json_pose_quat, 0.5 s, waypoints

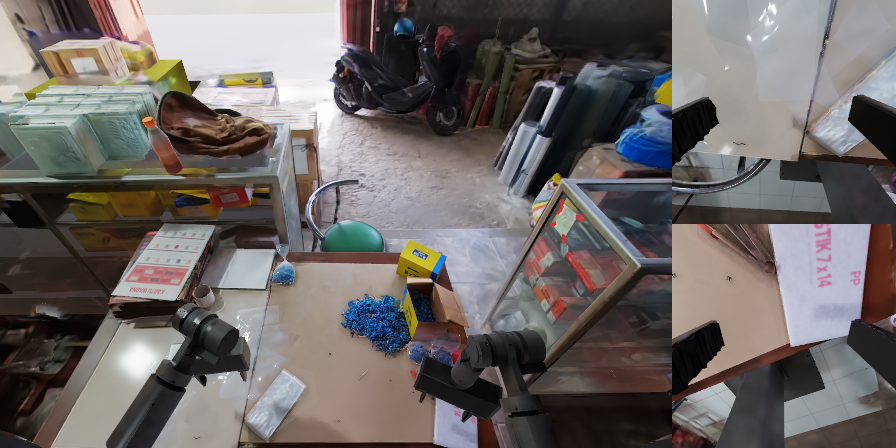R 328 -257 99, 0 0 -100, -42 -91 0, 96. L 393 298 102, 0 0 -100, 12 -99 0, 96. Base. Camera 58 0 965, 73 1 -68, 0 -100 -1
{"right": {"position": [0.328, -0.257, 0.099], "rotation": [0.001, 0.977, -0.215, 0.000], "gripper": 0.096}, "left": {"position": [0.393, 0.298, 0.102], "rotation": [0.001, -0.998, -0.061, -0.001], "gripper": 0.096}, "base": [0.000, 0.000, 0.000]}

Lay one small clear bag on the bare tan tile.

{"left": {"rotation": [0.000, -0.998, -0.062, -0.001]}, "base": [0.026, -0.001, 0.001]}
